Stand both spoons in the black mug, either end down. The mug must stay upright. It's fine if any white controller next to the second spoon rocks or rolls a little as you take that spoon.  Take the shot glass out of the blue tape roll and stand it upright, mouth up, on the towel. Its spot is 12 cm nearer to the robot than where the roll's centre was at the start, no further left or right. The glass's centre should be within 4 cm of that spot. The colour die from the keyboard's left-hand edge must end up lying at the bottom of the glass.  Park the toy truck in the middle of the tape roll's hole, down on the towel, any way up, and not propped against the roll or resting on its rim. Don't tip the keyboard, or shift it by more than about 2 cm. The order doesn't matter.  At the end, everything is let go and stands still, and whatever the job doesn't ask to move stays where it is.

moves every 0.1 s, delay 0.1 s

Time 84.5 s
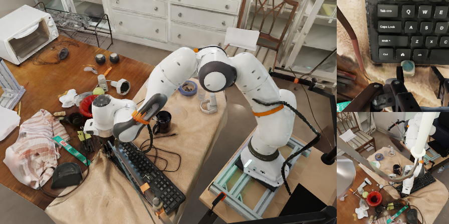C551 R431771402491599491570499428037e540649420

R492513499
R492510499
R492510499
R492511499
R492510499
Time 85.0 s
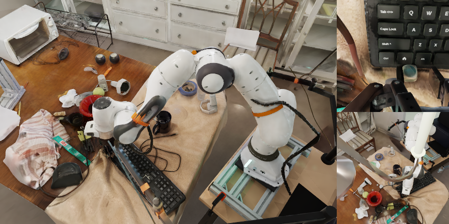C551 R430774402491599491570499429037e538651420

R493509499
R493506499
R493504499
R493503499
R493503499500503501463
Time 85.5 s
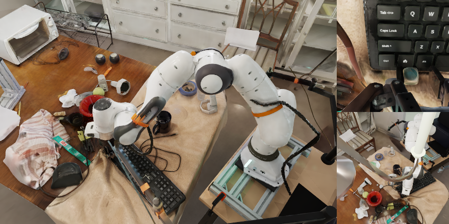C551 R430775402491599491570500428037e538652420

R494504499499502501463
R496503499499502500466
R498502500499501500476
R499501500500501500484
R500501500500500500484
